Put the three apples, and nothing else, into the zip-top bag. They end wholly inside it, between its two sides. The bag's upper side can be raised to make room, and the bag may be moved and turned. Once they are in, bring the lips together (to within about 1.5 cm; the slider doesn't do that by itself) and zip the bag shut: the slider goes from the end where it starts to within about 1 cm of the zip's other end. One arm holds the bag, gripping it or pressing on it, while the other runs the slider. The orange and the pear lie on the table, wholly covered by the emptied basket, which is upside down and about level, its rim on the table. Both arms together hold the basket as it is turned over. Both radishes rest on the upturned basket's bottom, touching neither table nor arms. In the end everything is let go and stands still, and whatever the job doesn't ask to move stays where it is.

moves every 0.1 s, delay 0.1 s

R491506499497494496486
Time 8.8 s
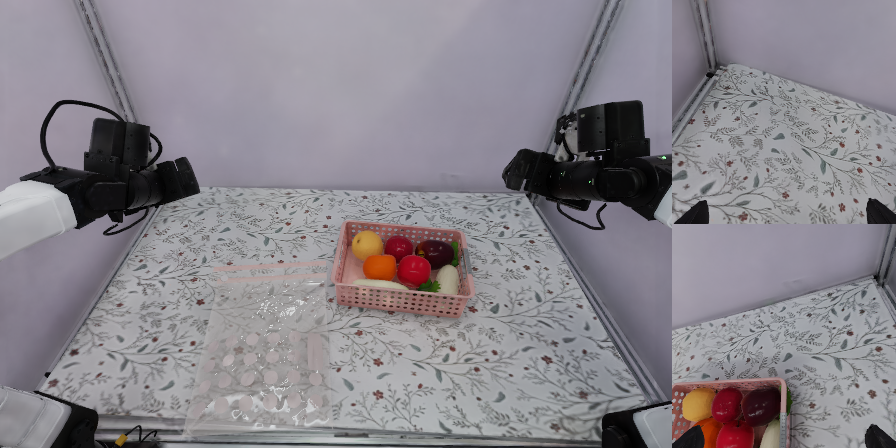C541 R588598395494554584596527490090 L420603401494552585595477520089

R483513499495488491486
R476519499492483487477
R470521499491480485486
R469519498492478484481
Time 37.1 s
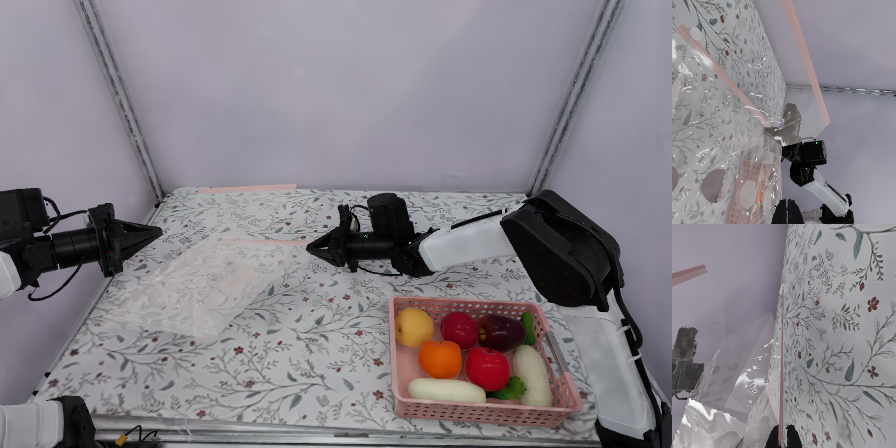C541 R484639391408529527534593514002 L422611376576525560517403518000

R500499495504526500500
R503489500506529501500
R505479506508532503500
R508477509509533504500
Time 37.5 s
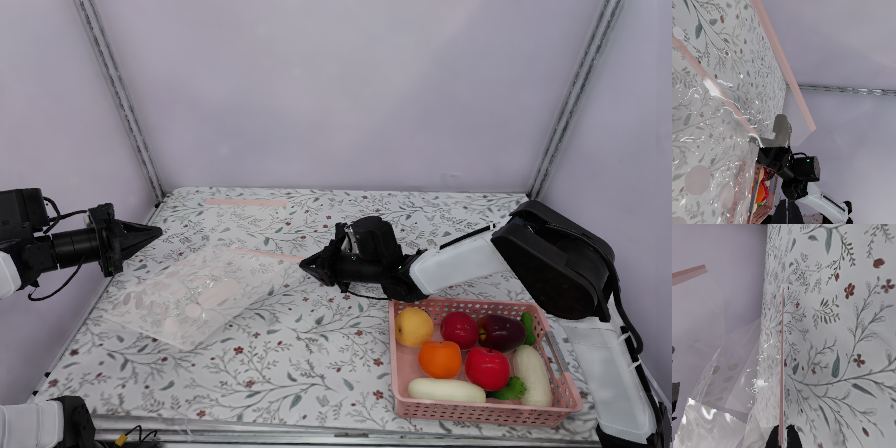C541 R480643386418533547540591507002 L422611376576525560518403518000

R509481508509534503500
R511486507508534502500
R513489506508534501500
R513491507508534500500
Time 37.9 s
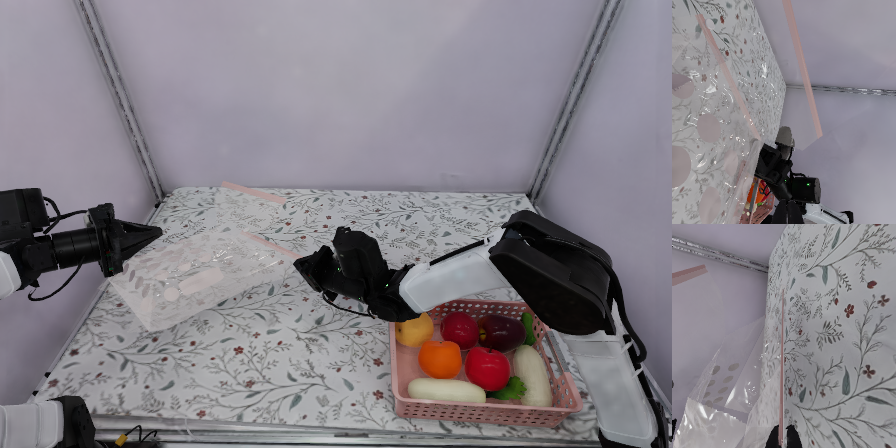C541 R479642384430530565542590503002 L422611376576525560518403518000

R513492508508534500500
R512495508509534499500
R513505507508534496500
R515516505506533493500
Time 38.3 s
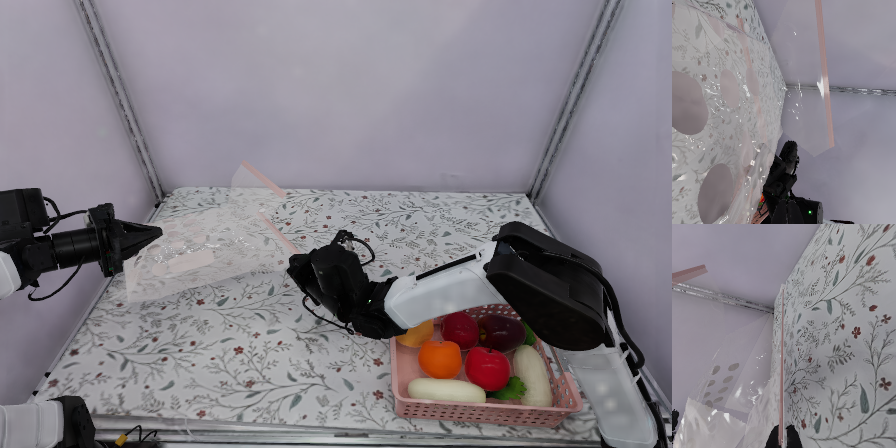C541 R477636383448522583541591501002 L422611376576525560518403518000

R516519503505533491500
R517519503505531490500
R518519502506530489500
R519524502506526487500
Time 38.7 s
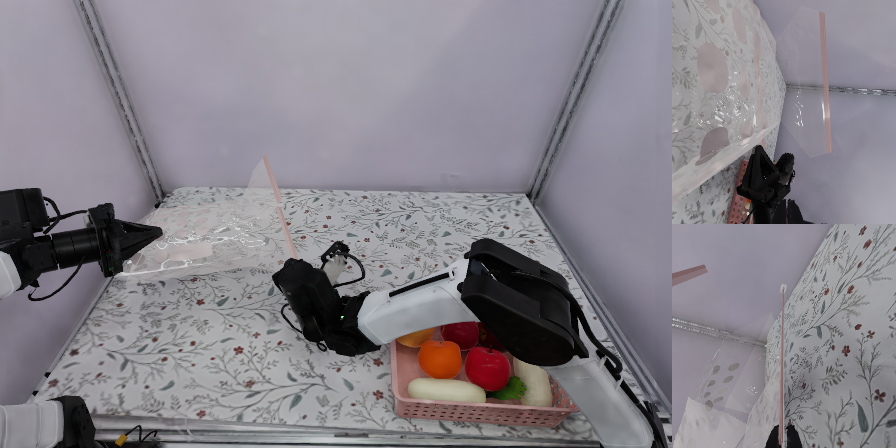C541 R476638382470519594544590496002 L422611376576525560518403518000

R520528501505523485500
R520532501504518483500
R519533501504514482500
R517533501504511480500
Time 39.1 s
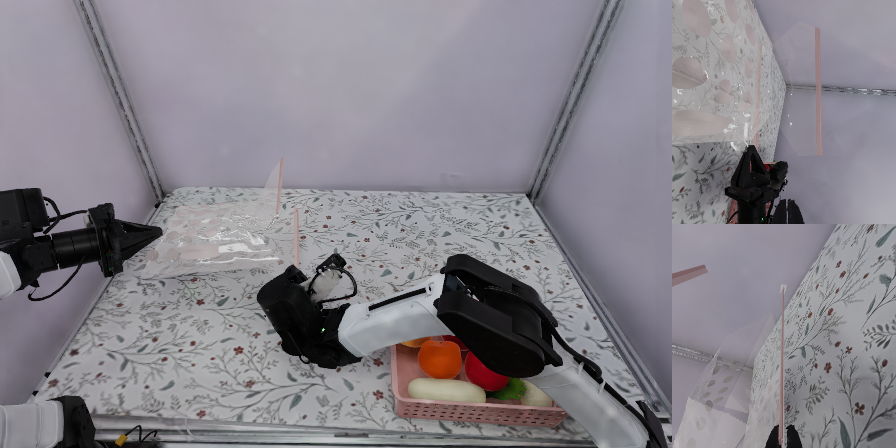C541 R477644382486517598551586493002 L422611376576525560518403518000

R515533501504509480500
R513524501504507485500
R511515500503506489500
R513517501497506496514
